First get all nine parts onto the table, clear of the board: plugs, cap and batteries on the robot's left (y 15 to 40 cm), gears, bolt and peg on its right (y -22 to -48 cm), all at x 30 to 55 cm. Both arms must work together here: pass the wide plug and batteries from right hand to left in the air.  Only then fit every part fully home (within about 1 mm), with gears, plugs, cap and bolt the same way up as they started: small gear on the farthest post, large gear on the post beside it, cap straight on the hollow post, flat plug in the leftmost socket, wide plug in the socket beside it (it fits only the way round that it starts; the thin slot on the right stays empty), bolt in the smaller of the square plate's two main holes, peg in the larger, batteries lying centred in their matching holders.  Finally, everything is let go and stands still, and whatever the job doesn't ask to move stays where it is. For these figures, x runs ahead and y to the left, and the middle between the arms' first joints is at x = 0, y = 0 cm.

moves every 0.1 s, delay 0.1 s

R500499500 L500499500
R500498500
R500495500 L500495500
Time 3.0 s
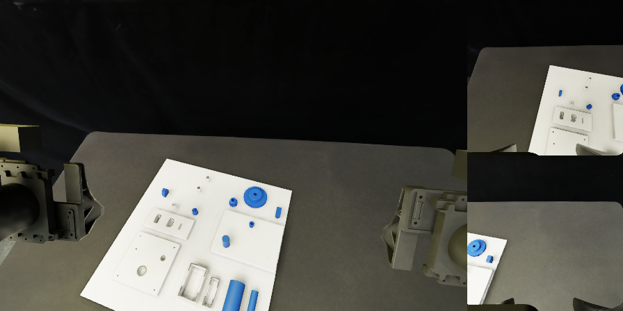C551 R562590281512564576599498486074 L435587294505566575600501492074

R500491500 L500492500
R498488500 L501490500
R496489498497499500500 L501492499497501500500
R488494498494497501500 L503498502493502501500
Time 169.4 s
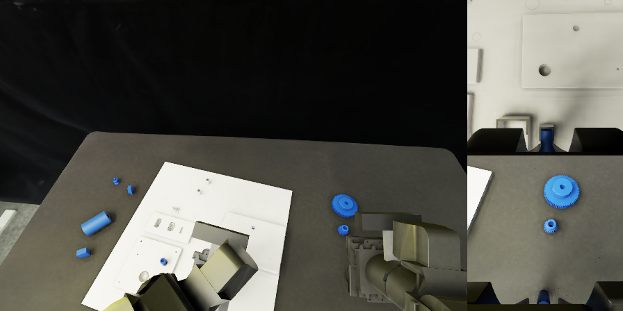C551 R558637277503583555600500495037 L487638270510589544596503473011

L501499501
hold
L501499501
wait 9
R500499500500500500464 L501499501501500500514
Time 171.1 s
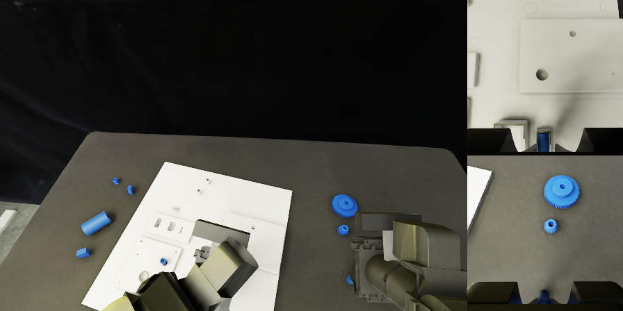C551 R558637277503583555600500495014 L489638271512588545596501472021

R500499500500500500487 L496501497
L496501497
L495501498
L496501498
L496499498
L497497499
R500493500 L498489500
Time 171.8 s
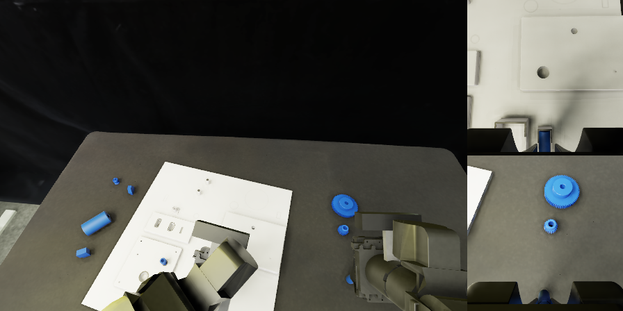C551 R558637277503583555600500495014 L488638270511589544596502472021

R499486500 L499481501
R494473501500499500490 L497473502
R488461501501498499490 L495467503
R476459501501495499490 L486471506501502499500
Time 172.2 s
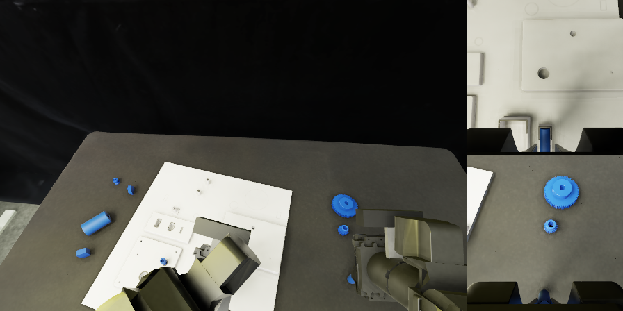C551 R558632277502584554600500495014 L488633271510590543596503472021

R465464498500492499490 L479477509501504499500
R466477494498493500490 L476485510501505499500
R465489491496494500490 L471492511500508500500
R464495492496494499490 L467496511500510500500
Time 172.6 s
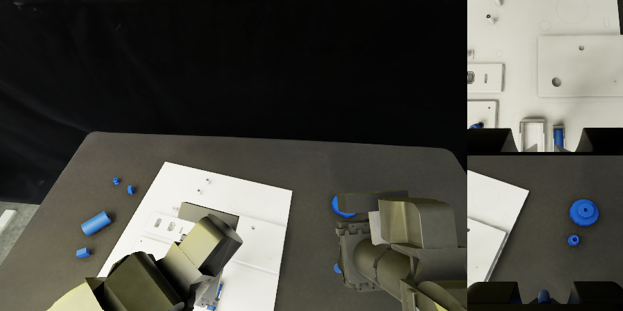C551 R546623278495584555600501508014 L482627276511589545596503471021

R460495496497493499490 L462499512500512499500
R456496499498492499490 L460500515501513499524
R457499500497493499490 L464498517502515498524
R459501500497493498490 L466497519503516497513
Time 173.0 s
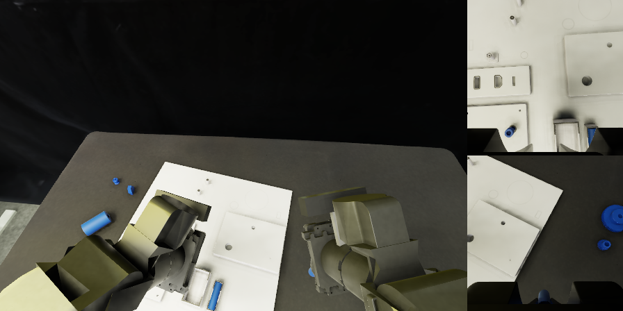C551 R531622277488585552598501520014 L468628281513590542594503465048

R473501500497497498490 L479497513503514497500
R473501500498497498490 L478497512504514497500
R470500500498496498490 L476497513504515497500
R462500501498494498490 L469498516504515497500
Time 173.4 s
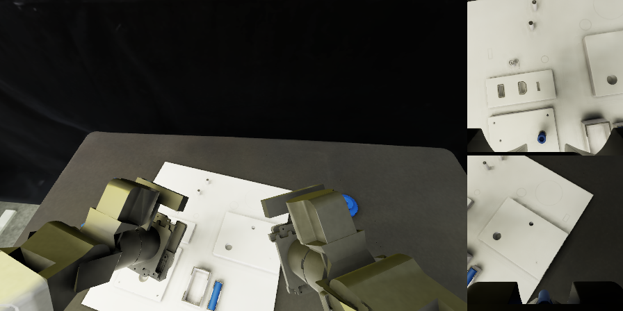C551 R521622277485586548596501528014 L459628286518589541590502456046

R469500500499495499490 L475497513504511498500
R470500500499495499490 L477497514504513498500
R469501500499495498490 L477498516503514497500
R461500502499493498490 L471498520503515497500
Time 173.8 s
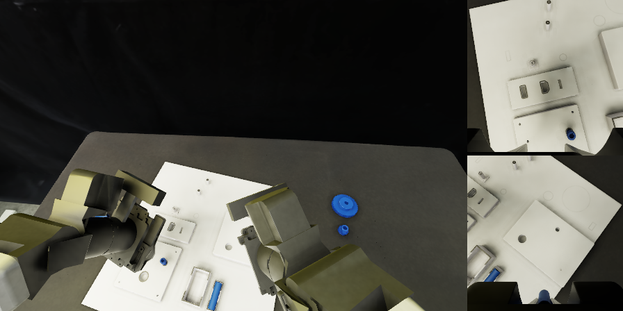C551 R510622277481587545593501537014 L449627290522588541586502449046

R469500500499495498490 L476498517503511498500
R469501499498495498490 L478499515502513498500
R468501499498494498490 L477499514501514498500
R461501501498492498490 L471500519501515498500
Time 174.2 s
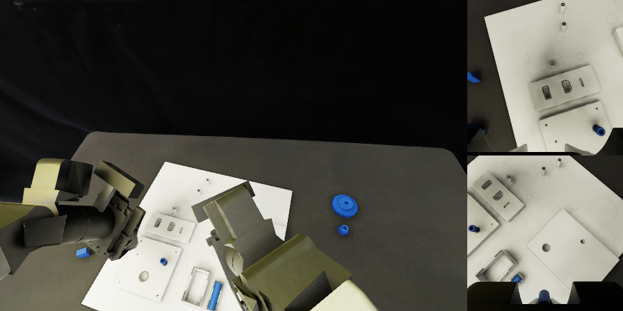C551 R498622278478588542589501545014 L439627296527587540582501442046

R470502498498494498490 L475500513501511499500
R469502497498494498490 L476500512501512498500
R468502497498493498490 L476500511501513498500
R460502499498491498490 L470500517501514497500
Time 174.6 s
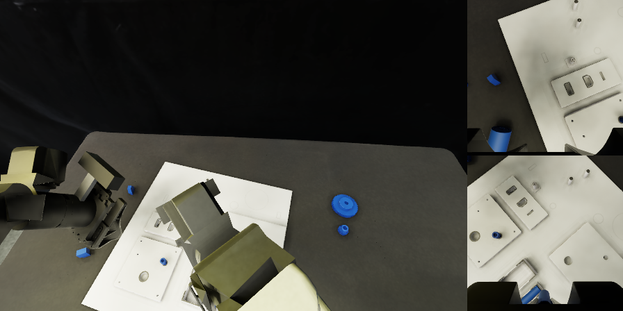C551 R487622278475588539585500553014 L429627302531587539577502436046

R454502497498489498490 L466501517501513498500
R454503495497489497490 L469501515501513498500
R456503496497489497490 L475502512501514498500
R458504496497488496490 L482504508500512497500
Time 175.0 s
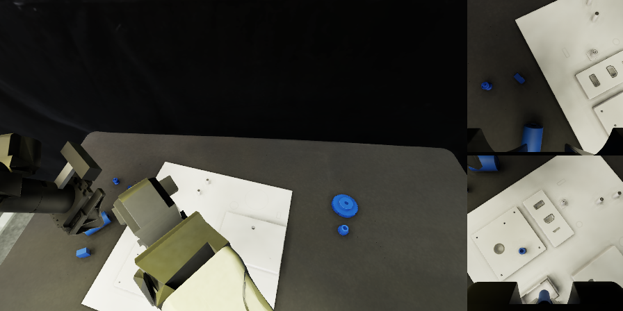C551 R471621279471589536578500562014 L417627308534586537571502430046

R458504494497488496490 L487506505500510497500
R460505493497488496490 L490507503499508497500
R461507491496488496490 L496508501500506498500
R466509491496489495490 L498507501500504498500
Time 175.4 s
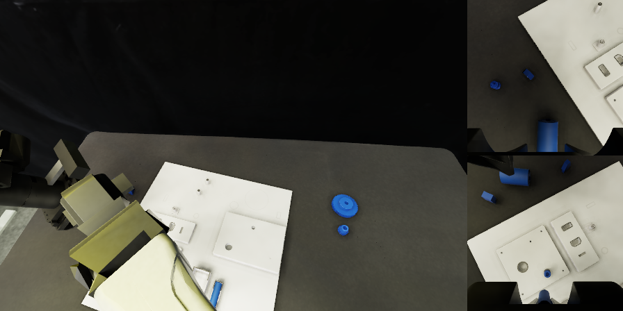C551 R456621280468589532570500571014 L412629310538586534566501425046

R475510491496491495490 L500506500501503498500
R485517490496493495490 L501507500500502498500
R493521490496495495490 L500507499
R495522492497496496490 L500507499
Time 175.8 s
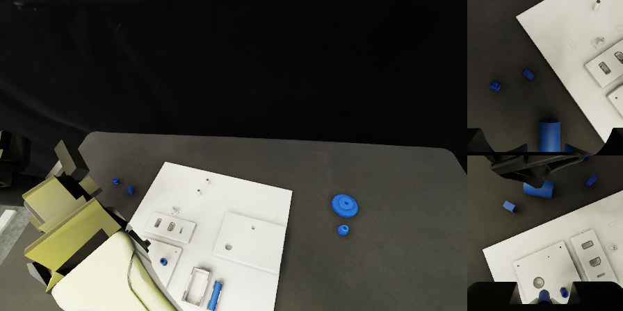C551 R448623279467590528565500576014 L412629311538586534565501424046

R495521495498497497490 L500506499
R494518496499498498490 L500506499
R494517496 L500506499
R494518496 L500506499
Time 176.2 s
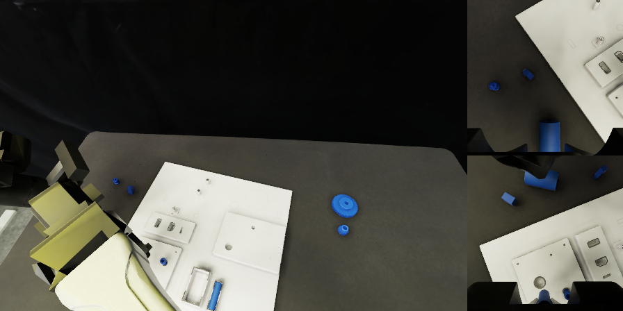C551 R448626279469591527564499577014 L412629311539586534565501424046

R495518496 L500505499
R495518497 L501503499
R494516498 L501502500
R494515498
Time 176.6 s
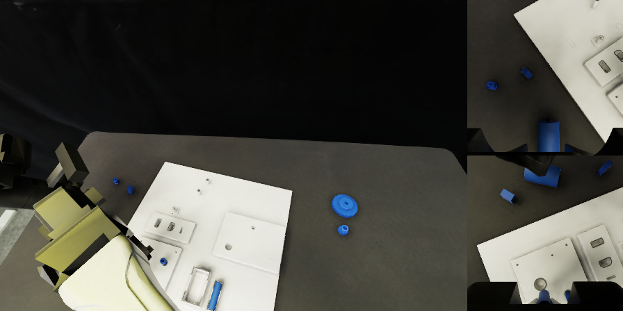C551 R448629278469591526563499577014 L412631310540585534564500423046

R495513497
R496511497
R496510497
R496509496
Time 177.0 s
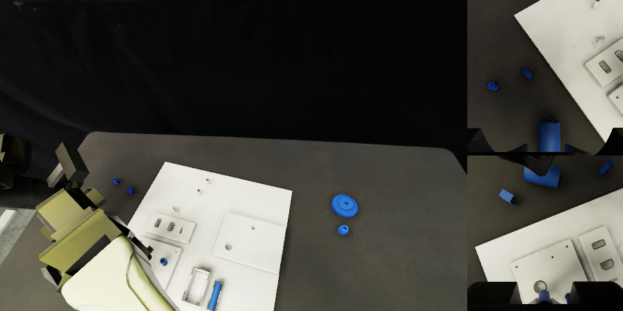C551 R448631279469591526563499577014 L412631310540585534564500423046

R496507497
R497505498
R500505500
R502505501
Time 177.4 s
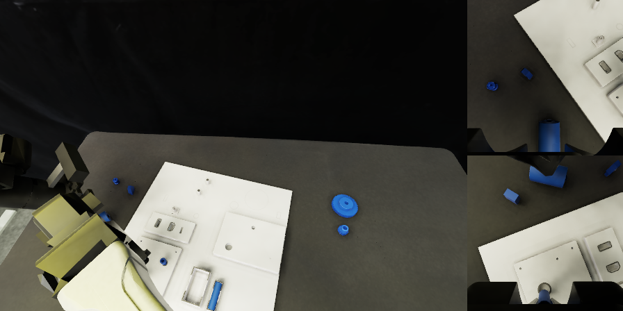C551 R447632277469591526562499578014 L412631310540585534564500423046

R502503501
R501501501
hold
hold
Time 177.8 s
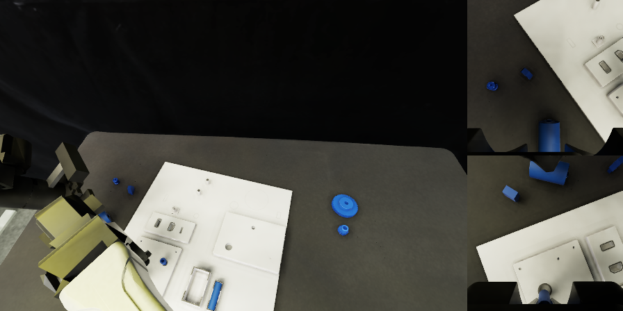C551 R447633277469592525562499578014 L412631310540585534564500423046

R501498500
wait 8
R501500501 L502502500
R501501502 L504504499500501500500
R501503501 L504507499
R501504501 L503509500
R501505501499500500490 L503510502
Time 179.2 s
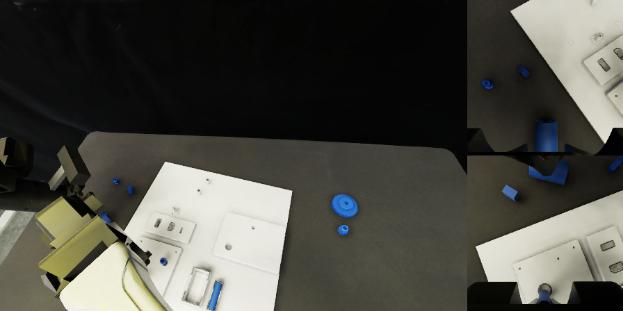C551 R447633277470592525562499578014 L412633309540586533564499423046

R500504502 L503511503502501501500
R500504502 L502508504
R500504502 L502507505
R500504502 L501506506
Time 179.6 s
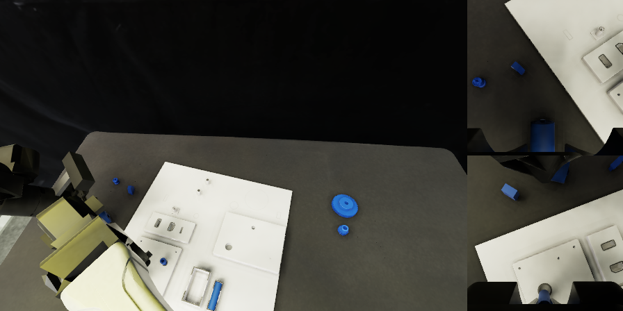C551 R447633277470592525562499578014 L413636308540586532564499423046

R500504502 L501504506
R500505502 L501504505
R500505502 L501503504
R500505502 L501502504
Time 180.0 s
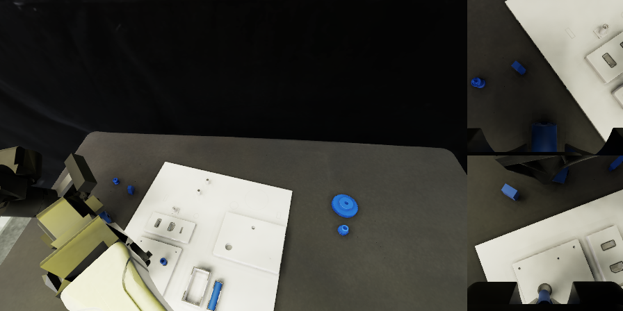C551 R447633277469592525562499578014 L413638309540585533564499423046

R499505502 L501501503
R499505501 L502500503
R499505501 L502500503
R499505502 L502500503
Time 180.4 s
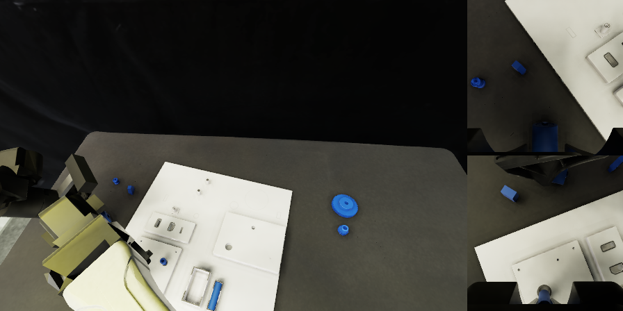C551 R447634278469592525562500578014 L413638309540585533564500423046

R499505502 L501499502
R499505501
R500504500500500499490
hold
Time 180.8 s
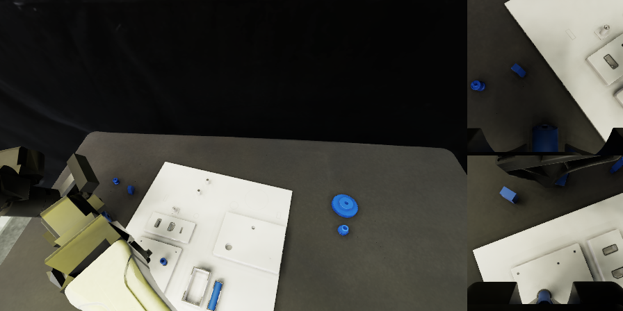C551 R446635278468592525562500578014 L413638310540585534563500423046

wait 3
R501501500501500501490
R501501500502500501490
R501501499503500503490
R501501499504500504490
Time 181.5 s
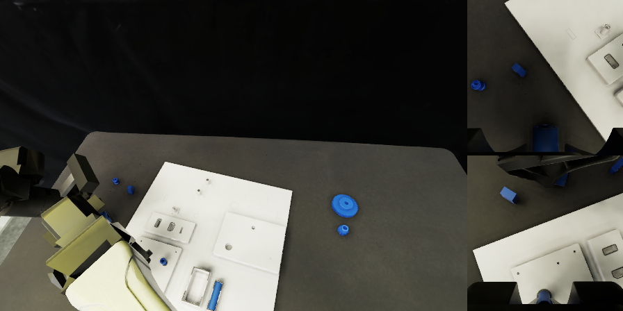C551 R446635278467591526562500578014 L413638310540585534564501423046

R501501499505500505490
R501501499505500505490
R501502499505500505490
R501502498505500505490
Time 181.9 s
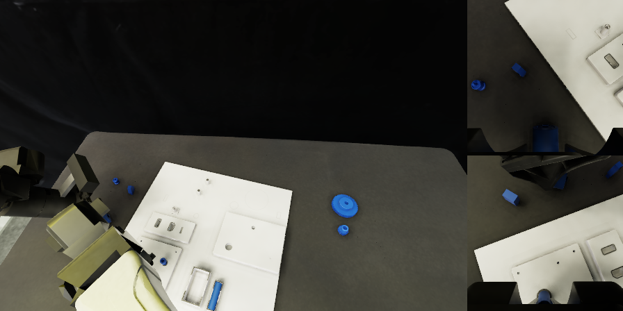C551 R446635278462588530562500578014 L413638310540585534564501423046

R501502499505500505490
R501502499504500504490
R501502499503500503490
R501502499502500502490
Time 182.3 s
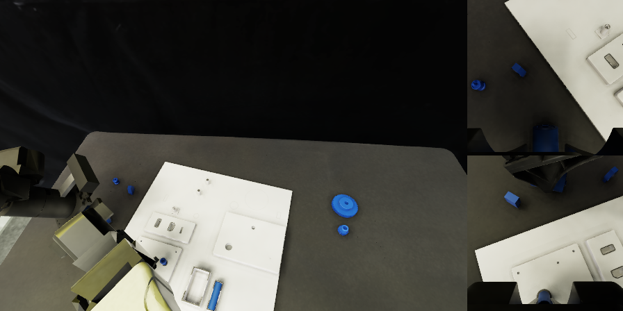C551 R446635278458584533562500578014 L413638310540585534564501423046

R501502499
R500502499
R500502499
R500502499
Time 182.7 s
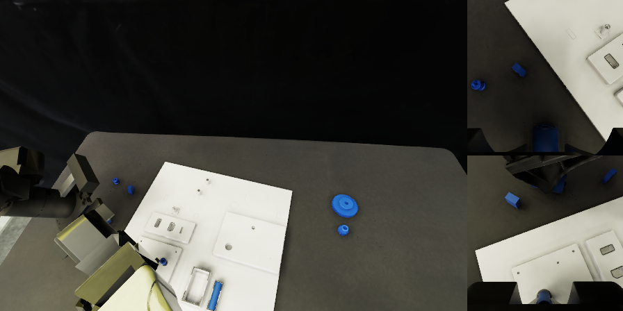C551 R446635278457584534562500578014 L413638310540585534564501423046

R501502499
R500502499
R500502499
R500502499
R500500499
R500498499
R500498499501500500517
R500498499501500500517
R500498499501501500517
R500498499
R500496499
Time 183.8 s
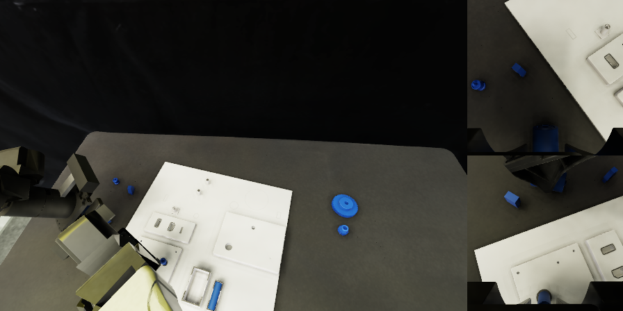C551 R447636278458584534562500578031 L413638310540585534564501423046

R500495500
R500495500
R500494501
R500492500 L500500500500500500460
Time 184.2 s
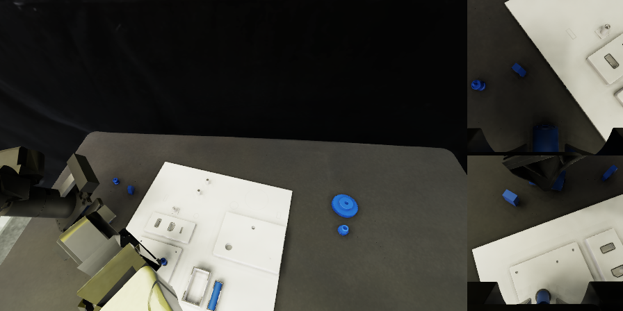C551 R447637278458584534562499578031 L413638310540585534564501423046

R500490500 L500500500500500500460
R499479500 L500500500500500500468
R499468500 L500500500500500500472
R500455500 L500500500500500500472
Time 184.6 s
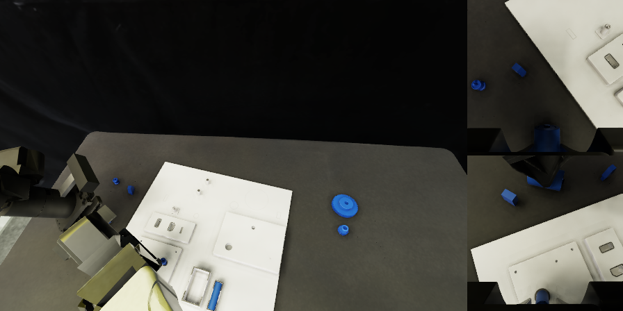C551 R448636278459585534563499578031 L413638310540585534564501423029

R500446501 L500499500500500500472
R512454502501503502500 L501491500
R524463501501505502500 L501483499
R538475502501508502500 L506470497500499500490
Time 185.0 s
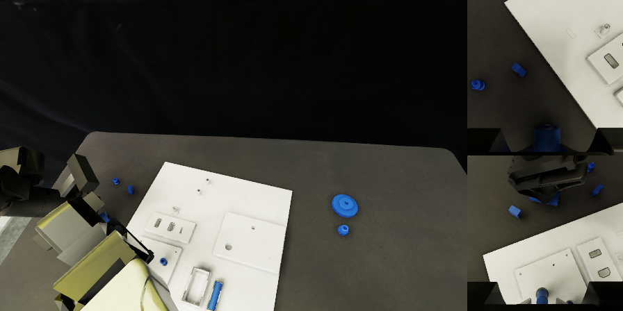C551 R447625279457583536563499578031 L413638309540586533564499423029

R548482506501511503500 L510457497501497501490
R545485510503512504500 L512450498503497501490
R540485513505512506500 L520451495503495501490
R536482514507511507500 L526457490502492501490
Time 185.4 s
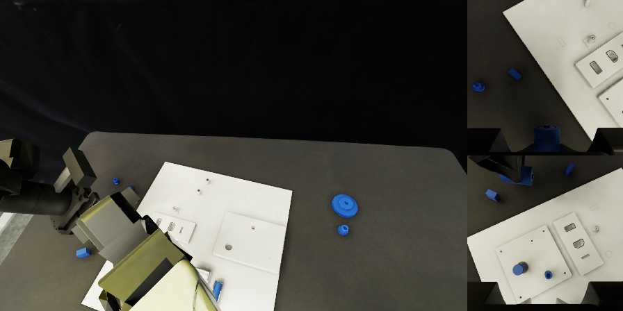C551 R464625280463584539572499570031 L417628307539586534565500424029

R536481514507511508500 L531464484500490500490
R523480513507508507500 L524476486499492500490
R524481514507509507505 L525488483498490500490
R527483513507509507505 L528496481497488500490
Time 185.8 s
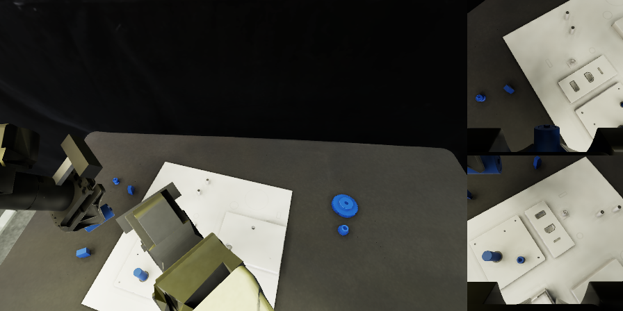C551 R475623283464581546578499562032 L426619304536585537569502428029

R537486510506511506500 L534499477497486500490
R529485510505509505500 L527494488500489500490
R528483512507509505500 L526491493503488500490
R529484512508509506500 L526492493504486500490
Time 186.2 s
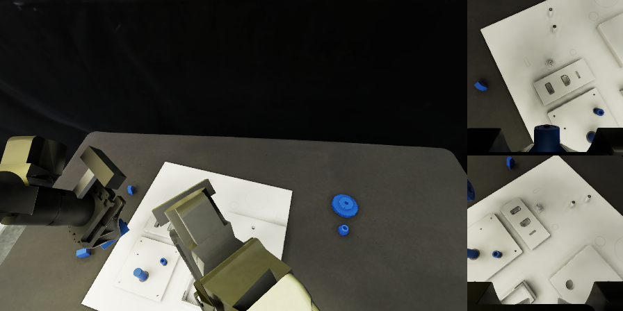C551 R486623285468579552584499554035 L437619296533588535575498433029

R537486510507510505500 L532495487503485500490
R529486510506508505500 L526494491503489500490
R528485512507508505500 L526493493503488499490
R529486511507508505500 L527494493503486500490
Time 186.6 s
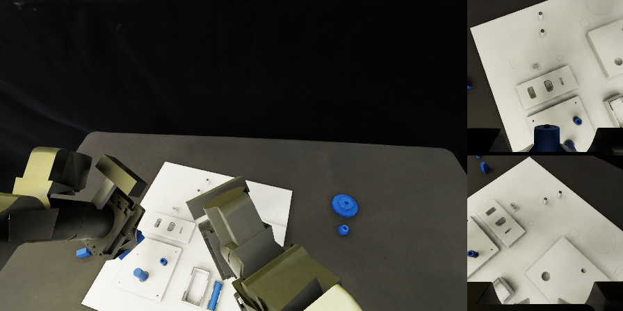C551 R497623288471576558589499545035 L446619291529588538580499440029

R536487509507509504500 L533495488503485500490
R528487509506507504500 L527495491503488499490
R529487510506507504500 L526494491503487498490
R530487510507507504500 L526494491503485499490
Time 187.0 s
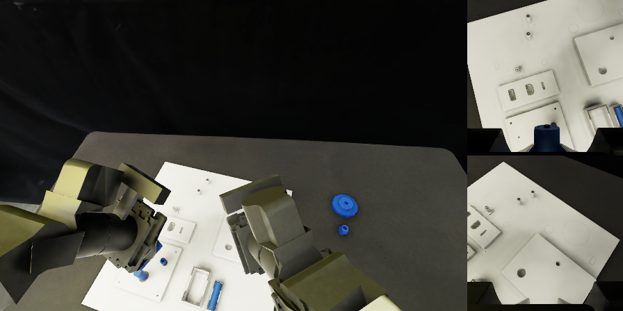C551 R508622290476574563593499536035 L456619286524589540585500448029

R537488509507508503500 L533495487502484499490
R528488507506506503500 L528495490502488498490
R527487509507506503500 L524496491502487498490
R529488509507506503500 L522497491502485499490
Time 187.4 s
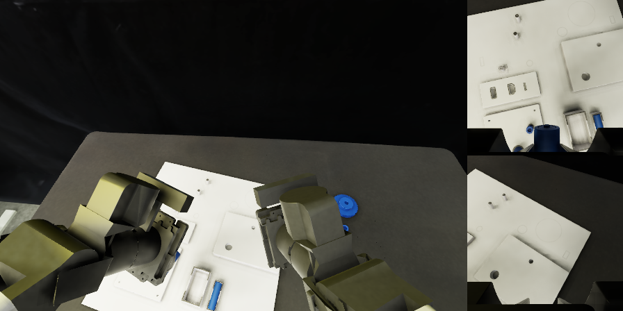C551 R519622292482571568597499526035 L465619281520589541590500455029

R537489509507507502500 L529497488502485499490
R529489508506505502500 L524497490501489499490
R527488508507505502500 L518502494501490499490
R528488508508505502500 L513507497500490499490
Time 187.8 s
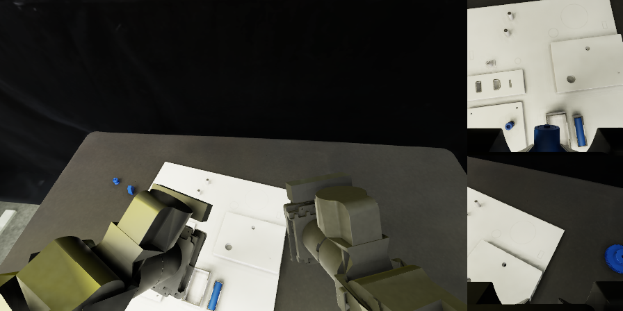C551 R531622294489569572599499515035 L474619277517588544593501463029

R535488509508506502500 L515512496500490500490
R528488508507505501500 L514512496500493500490
R528490509507504501500 L510516499500495500490
R528493509507504501500 L505519502501495499490
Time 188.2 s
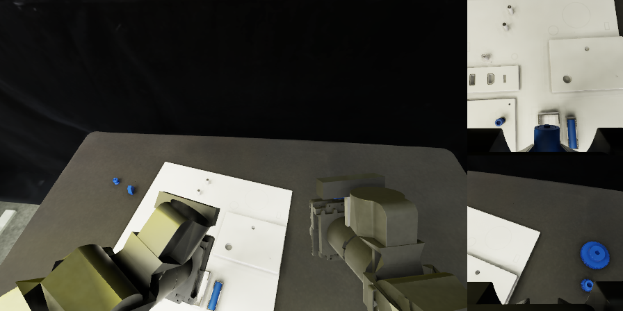C551 R542622296496566575600499506035 L477622274514589544595501469029

R535496509507506501500 L505522503501496499490
R540505510508508501500 L505521503
R533511510507506500500 L506516505
R523515509506503500500 L507512505
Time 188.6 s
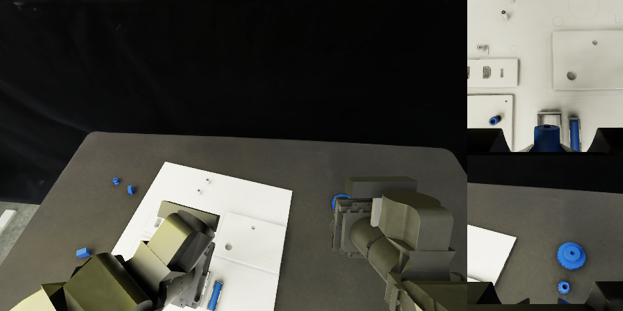C551 R555624298504562579600500495035 L476628274512589544596502472029

R515513509505501500500 L506509505
R511511509505500501500 L505507504
R508509509504499501500 L505506504
R506509508504499500500 L504505503
